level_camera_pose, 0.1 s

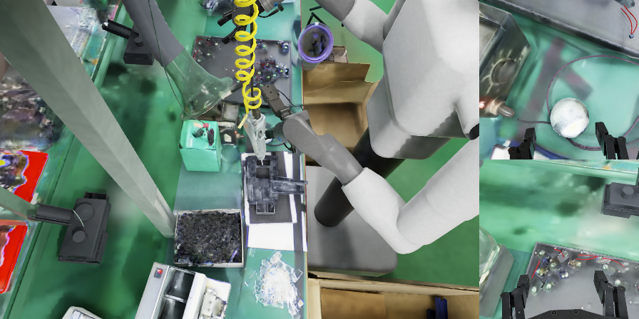R -46 672 784, -80 57 -17, -20 1 98, 72. L 90 847 531, -22 84 50, 92 0 40, 68. Camera 893, 0 89 46, 100 0 0
R488668446420557483480501598072 L523712383478584550592500540068

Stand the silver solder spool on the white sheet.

L523713384479585549592500538068
